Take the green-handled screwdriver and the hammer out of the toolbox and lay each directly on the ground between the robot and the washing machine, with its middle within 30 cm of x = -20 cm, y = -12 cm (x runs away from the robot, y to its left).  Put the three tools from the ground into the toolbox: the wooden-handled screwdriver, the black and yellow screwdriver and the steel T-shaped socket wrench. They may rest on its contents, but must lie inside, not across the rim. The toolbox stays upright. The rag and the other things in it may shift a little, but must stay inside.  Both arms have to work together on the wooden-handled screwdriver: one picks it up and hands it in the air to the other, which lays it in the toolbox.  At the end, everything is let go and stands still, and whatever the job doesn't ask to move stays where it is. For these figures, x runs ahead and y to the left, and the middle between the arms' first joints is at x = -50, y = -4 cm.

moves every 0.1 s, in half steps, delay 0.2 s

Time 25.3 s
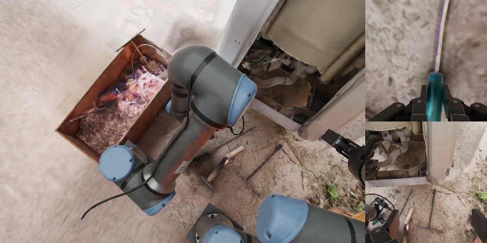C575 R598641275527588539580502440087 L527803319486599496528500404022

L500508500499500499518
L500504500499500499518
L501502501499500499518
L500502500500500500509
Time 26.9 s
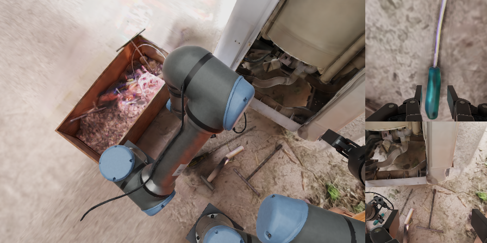C575 R598641275527588539580502440087 L528797320486599495528499404034

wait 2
L510498498501498499500
L535496490506494497500
L572492475508490494500
L607486459511486491500
L626482442511484489500
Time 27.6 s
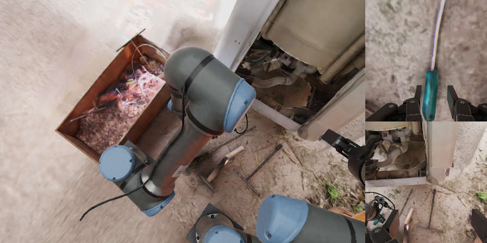C575 R598641275527588539580502440087 L532797318487599497531501405034

L635478424513482487500
L629476413511482486500
L616476412508484486500
L591480424505488489500
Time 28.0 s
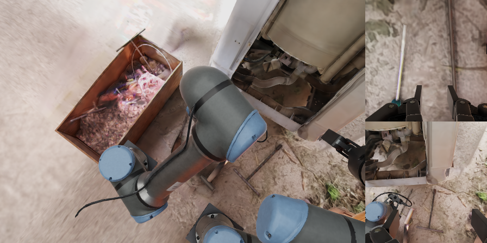C575 R598641275527588539580502440087 L554793307494600503540505409034

L559486445503492491500
L525492474501496496500
L507496493
hold
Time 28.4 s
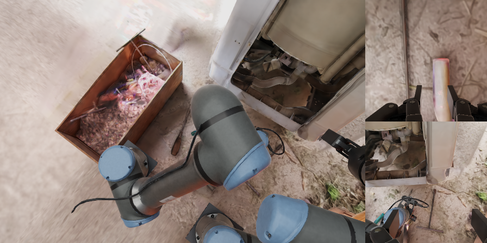C575 R598641275527588539580502440087 L569790295501600506547505412034

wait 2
L514504491499496499500
L545514468496488499500
L581530437494480500500
L606540408493472502500
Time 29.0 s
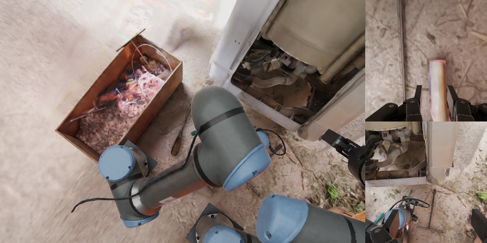C575 R598641275527588539580502440087 L571790293501600506549505413034

L607544392492470503500
L590538398492472503500
L558526426494482503500
L525514466497492500500
